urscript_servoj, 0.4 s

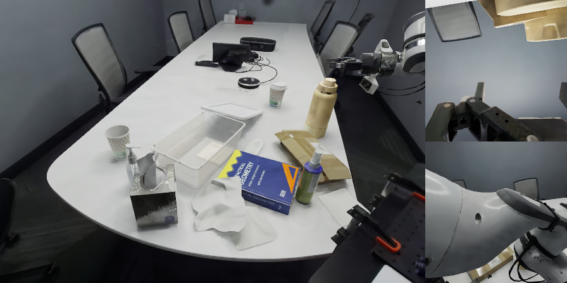R joints -86 60 42 -91 58 117 -128, 601 -388 311, 82 57 -10, -55 82 14, 86. Camera 142 573 606, 63 -53 -57, -63 -77 2
servoj([-1.4986, 1.0440, 0.7389, -1.5908, 1.0036, 2.0489, -2.2290])
rq_move(5)

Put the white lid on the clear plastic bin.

servoj([-1.3634, 0.7054, 0.7654, -1.8814, 1.1892, 2.4728, -1.6740])
rq_move(26)
